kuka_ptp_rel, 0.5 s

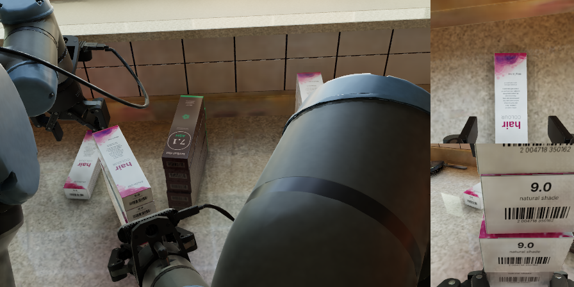R joints -25 -136 -119 39 56 22, 533 155 43, 80 36 -47, 41 -91 0, 45. L joints -80 -125 -84 -53 88 16, 740 288 87, 17 -2 -98, -11 -99 0, 74. Camera -4 -6 756, 73 4 -69, 0 -100 -5

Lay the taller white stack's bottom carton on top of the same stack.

R: PTP_REL {A1 -0.01, A2 -1.68, A3 0.37, A4 1.32, A5 0.01, A6 -0.01}
R: GRIP(5.9)
L: PTP_REL {A1 -0.06, A2 -3.75, A3 -2.20, A4 5.97, A5 0.01, A6 -0.05}
L: GRIP(74.2)
